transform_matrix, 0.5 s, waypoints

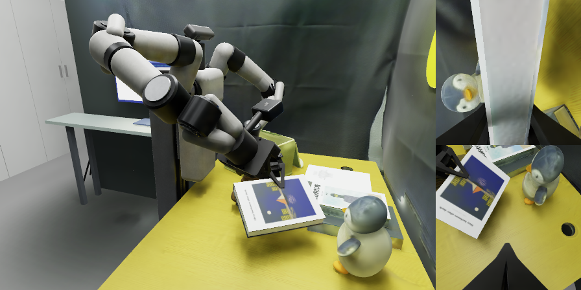R 367 -433 333, 37 64 -67, 87 -50 1, 0. L 368 -167 159, 52 -67 -52, -30 43 -85, 29. Base. Camera 441 -927 567, -32 88 -34, 94 34 0
right matrix: 0.334 0.865 0.374 0.367 0.586 -0.502 0.637 -0.433 0.738 0.006 -0.674 0.333; gripper: 0.000
left matrix: -0.799 -0.297 0.522 0.368 -0.600 0.432 -0.673 -0.167 -0.026 -0.852 -0.524 0.159; gripper: 0.029
base: 0.000 0.000 0.000

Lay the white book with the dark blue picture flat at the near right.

right matrix: 0.335 0.865 0.374 0.367 0.586 -0.503 0.635 -0.433 0.738 0.006 -0.675 0.333
left matrix: -0.999 0.013 0.034 0.322 -0.021 0.558 -0.830 -0.271 -0.030 -0.830 -0.557 0.129; gripper: 0.000
base: 0.000 0.000 0.001
